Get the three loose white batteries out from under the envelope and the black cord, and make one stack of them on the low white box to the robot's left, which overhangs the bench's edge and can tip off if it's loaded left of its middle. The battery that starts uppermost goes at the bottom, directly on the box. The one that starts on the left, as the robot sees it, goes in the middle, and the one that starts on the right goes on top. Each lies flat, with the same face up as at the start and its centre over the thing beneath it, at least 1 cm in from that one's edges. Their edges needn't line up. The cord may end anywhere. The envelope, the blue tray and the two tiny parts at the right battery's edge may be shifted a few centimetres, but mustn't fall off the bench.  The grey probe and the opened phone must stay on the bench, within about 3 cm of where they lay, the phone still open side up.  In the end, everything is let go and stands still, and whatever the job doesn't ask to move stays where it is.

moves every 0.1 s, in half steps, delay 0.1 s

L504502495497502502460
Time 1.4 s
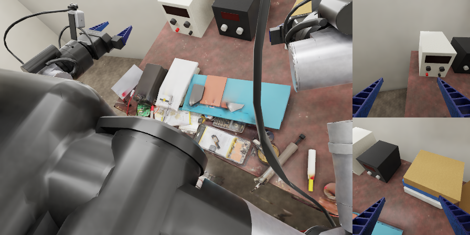C559 R531624361506557582600499493104e519598243 L403628404545529584588499453104e345620287

L509506492492506502460
L524508481485512507460e464494538
L533512473478516511460e459492555
L540512469475520513466
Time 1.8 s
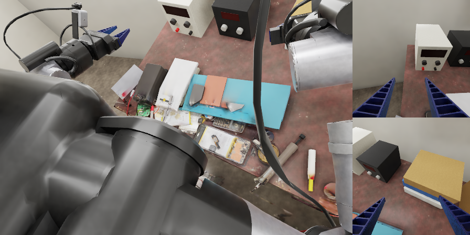C559 R531624361506557582600499493104e519598243 L407632400549541577585497447042e342619293

L542512465472520512483
L543514462473518514495
L543516460472518515500
L541520452472514515500
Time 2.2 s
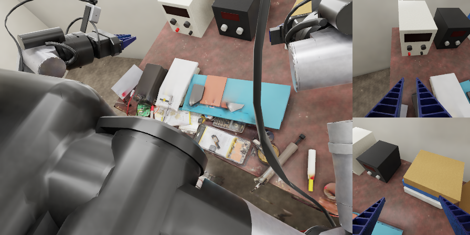C559 R531624361506557582600499493104e519598243 L415636392553562558577492437025e341619306

L536524448474508516500
L527518460483506510500
L522516459486502511500
L521526445480498517500
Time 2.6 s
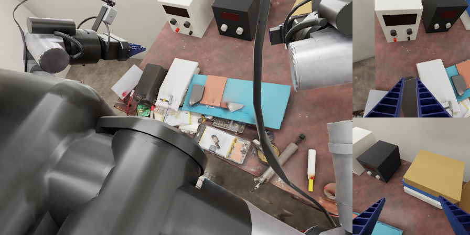C559 R531624361506557582600499493104e519598243 L420641382547575545576490436025e346619315

L528522441482500516500e523496535
L521522443485496514500e514494531
L513528441484494517500
L518528433484494517500
